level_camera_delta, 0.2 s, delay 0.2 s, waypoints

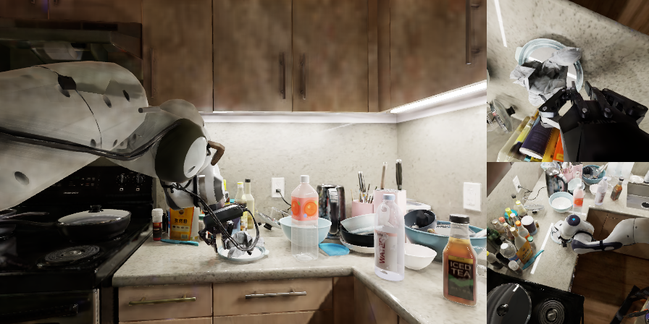R -90 325 939, 13 96 26, -89 22 -40, 29. Camera 360, 0 0 100, 100 1 0

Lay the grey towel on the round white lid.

R500499497499500500499
